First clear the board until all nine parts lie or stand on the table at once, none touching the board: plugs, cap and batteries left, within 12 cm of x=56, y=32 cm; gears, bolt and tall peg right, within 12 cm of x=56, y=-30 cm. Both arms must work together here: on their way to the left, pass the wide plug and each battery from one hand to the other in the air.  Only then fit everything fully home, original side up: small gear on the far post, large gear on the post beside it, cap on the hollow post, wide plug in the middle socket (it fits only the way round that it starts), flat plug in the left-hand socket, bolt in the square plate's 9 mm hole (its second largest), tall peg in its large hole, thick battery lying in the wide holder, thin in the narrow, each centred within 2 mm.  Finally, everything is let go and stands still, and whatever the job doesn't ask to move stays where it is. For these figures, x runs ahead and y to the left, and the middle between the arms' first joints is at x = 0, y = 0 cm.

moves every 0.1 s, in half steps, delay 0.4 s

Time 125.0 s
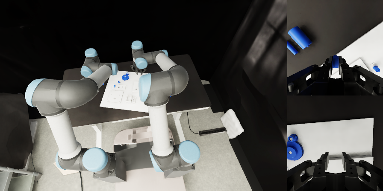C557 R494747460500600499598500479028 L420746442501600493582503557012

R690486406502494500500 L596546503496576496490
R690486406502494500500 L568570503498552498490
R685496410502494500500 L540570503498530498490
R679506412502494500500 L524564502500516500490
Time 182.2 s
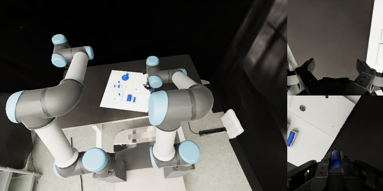C557 R508742418501600495588502547015 L378716440500600499599500487084

R287494479492416501490
R287494481492416499490
R293502482492418499490
R297510480492420499490
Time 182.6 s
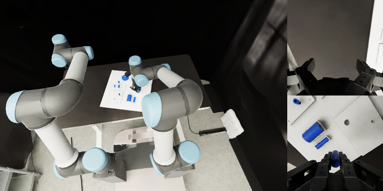C557 R485741416502600493570504572015 L378716440500600499599500487084

R329538483494432500490
R361564485494444502490
R407584489496462500490
R444596494498476500490
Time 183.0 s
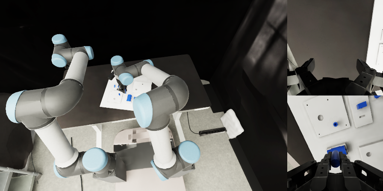C557 R457740414505599491537507593015 L378716440500600499599500487084

R470584496500488500490
R486572499500494500490
R494552500
R498538498
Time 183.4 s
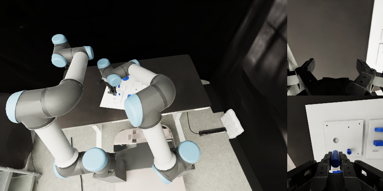C557 R441748413507599490516509598015 L378716440500600499599500487084

R500526498
R500518496
R500512496
R500510496
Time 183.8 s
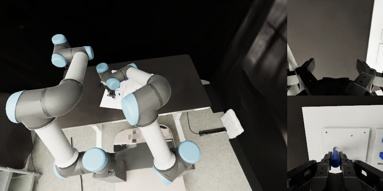C557 R439755413507599490514509599015 L378716440500600499599500487084

R500508496
R502504498
hold
hold
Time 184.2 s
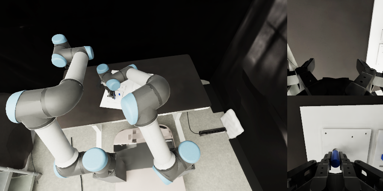C557 R439756413507599490514509599015 L378716440500600499599500487084

hold
hold
R500500502
hold
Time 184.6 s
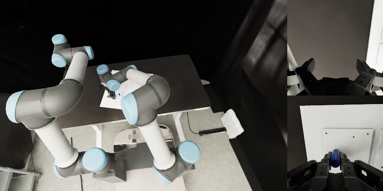C557 R439758413507599490514509599015 L378716440500600499599500487084

R500502502
R500504502
R500504502
R500506502
R500506502
R500504502
R500504502
R500504502
hold
hold
R498502502
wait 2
R498502502502500502490
R500502500506500504490
R500502500508500507490
R500500498511500509490
R500498496513500511490
R502496496515500511490
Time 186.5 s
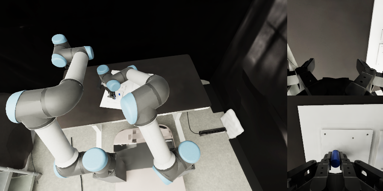C557 R439759413507599491514508599015 L378716440500600499599500487084

R502494496515500511490
R502492498512500507490
R500492498508500505490
R500492498
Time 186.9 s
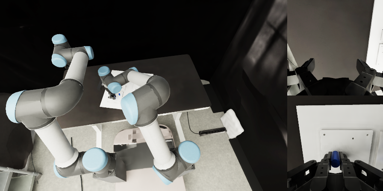C557 R439760413504600494514505599015 L378716440500600499599500487084

R500492498
R500492498
R500492500
R500492500
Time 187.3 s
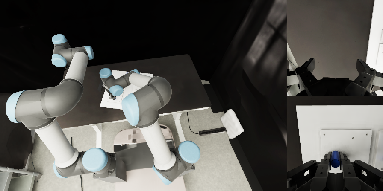C557 R440760413501600499514501599015 L378716440500600499599500487084

R500496500
hold
hold
hold
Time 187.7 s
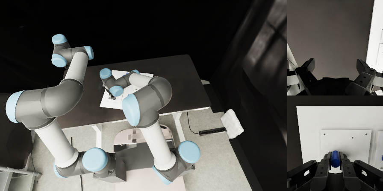C557 R440759413500600500514500599015 L378716440500600499599500487084

hold
hold
R500504498
R500504498
R500506498
R500506498
R500506498
R500506500
R500506500
R500506498
R500504498
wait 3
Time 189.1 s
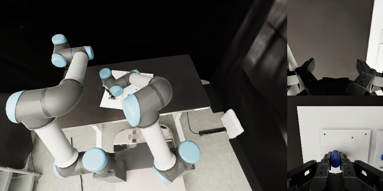C557 R440759413500600500514500599015 L378716440500600499599500487084

R500504500
R500504500
R500506500
R500506500
R500506500
R500504500
R500502500500500500514
R500502500500500500513
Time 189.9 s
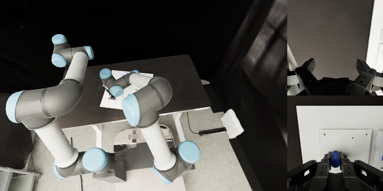C557 R440760413500600500514500599015 L378716440500600499599500487084

R500502500500500500513
R500500500500500500513
R500500500500500500511
hold
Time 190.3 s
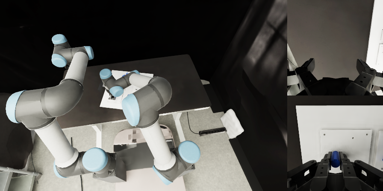C557 R440760413500600500514500599015 L378716440500600499599500487084

hold
hold
R500486502
R500474502
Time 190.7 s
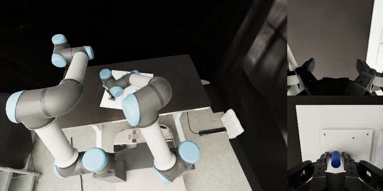C557 R440760412501600500514500599028 L378716440500600499599500487084

R500442502
R500412502
R516392503500508502500
R534382507502518502500
R579390510502538502510
R617404513502558500510
R655422514502574500517
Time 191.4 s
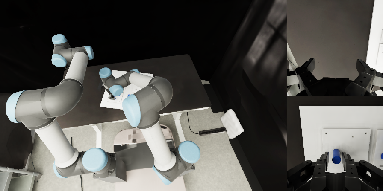C557 R440754412501600499514501599028 L378716440500600499599500487084

R681438514500586500517
R695448515500594500519
R704454514500598500515
R706458514502600500518
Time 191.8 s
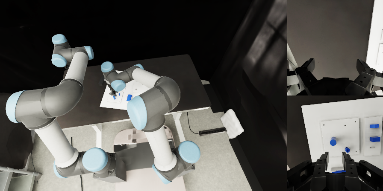C557 R450743413500600499530500595034 L378716440500600499599500487084

R708460512502600500516
R708460512502600500518
R708460512502600500515
R710460512502600500518
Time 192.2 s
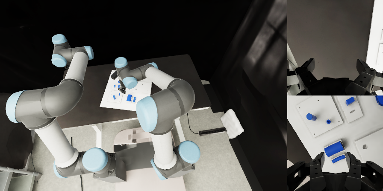C557 R473737415501600499565500576050 L378716440500600499599500487084

R710460512502600500515
R704468512502596500517
R698476511500594500514
R664500509500578500512
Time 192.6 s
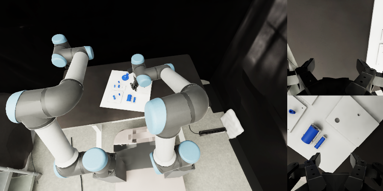C557 R498733417500600499590500543066 L378716440500600499599500487084

R632520506500562500509
R588532503500542500505
R554534502502526500500
R530528502502514500500
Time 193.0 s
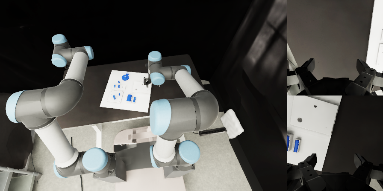C557 R522730419500600499600500505080 L378716440500600499599500487084

R516522501502508500500
R508514503
R504508502
R504504502
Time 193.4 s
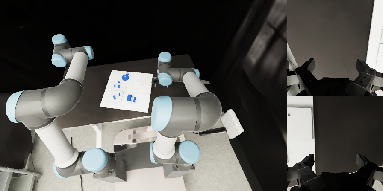C557 R532733419500600499599500489085 L378716440500600499599500487084

hold
hold
hold
hold
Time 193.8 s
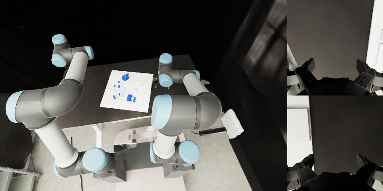C557 R533735419500600500599500487085 L378716440500600499599500487084

hold
hold
hold
hold
